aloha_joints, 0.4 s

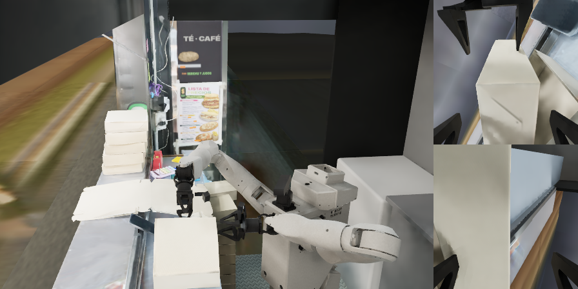R joints 33 -127 -58 105 -37 17 38, 560 -62 173, 39 77 -50, 22 45 87, 89. L joints -27 128 58 -144 83 34 -42, 442 25 132, 89 -45 1, -19 -40 -90, 85. Torso joints -590. Base. Head -52 9. Camera 1192 1174 980, -50 -79 -34, -85 53 0
[-0.479, 2.232, 1.009, -2.518, 1.452, 0.595, -0.725, 0.94, 0.572, -2.225, -1.020, 1.831, -0.650, 0.304, 0.670, 0.99, -0.590, 0.000, 0.000, 0.000, -0.910, 0.159]

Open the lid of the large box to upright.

[-0.507, 2.266, 1.004, -2.473, 1.431, 0.572, -0.720, 0.91, 0.572, -2.225, -1.021, 1.831, -0.650, 0.304, 0.670, 1.00, -0.590, 0.000, 0.000, 0.000, -0.910, 0.160]
